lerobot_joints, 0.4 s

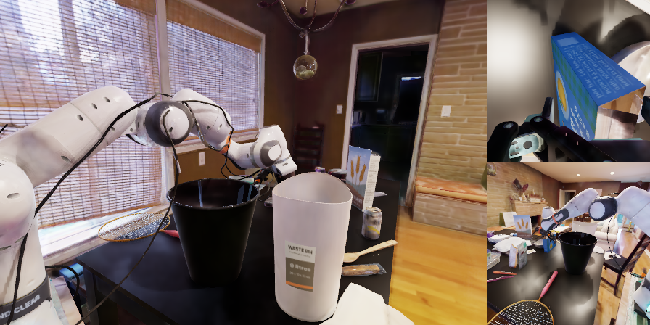R joints 1 57 -7 -62 -8 138 82, 851 -75 131, 31 -18 -93, 94 23 26, 88. Camera 18 -608 517, 69 69 -21, 71 -71 0
{"j1.pos": 0.9, "j2.pos": 57.5, "j3.pos": -6.6, "j4.pos": -62.3, "j5.pos": -7.7, "j6.pos": 137.9, "j7.pos": 82.2, "grip.pos": 100}

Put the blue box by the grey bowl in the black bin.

{"j1.pos": 0.9, "j2.pos": 56.2, "j3.pos": -6.4, "j4.pos": -63.9, "j5.pos": -7.5, "j6.pos": 137.0, "j7.pos": 81.3, "grip.pos": 100}
